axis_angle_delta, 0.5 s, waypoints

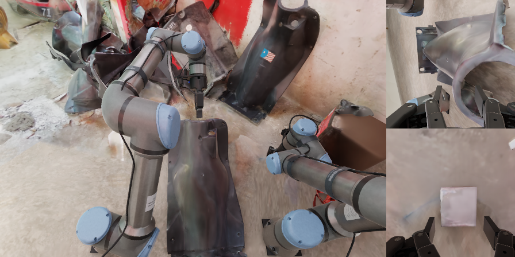R 332 -398 23, 0 0 -100, -37 -93 0, 66. L 436 0 252, -82 -6 -57, 57 5 -82, 45. Camera -134 40 980, 57 -2 -82, 1 -100 3

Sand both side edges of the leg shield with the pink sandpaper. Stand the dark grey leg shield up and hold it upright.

right position: 0.0 0.0 -1.1; rotation: -0.27 0.82 -0.51 0.1; gripper: 6.6
left position: -3.3 -0.3 -2.3; gripper: 4.5
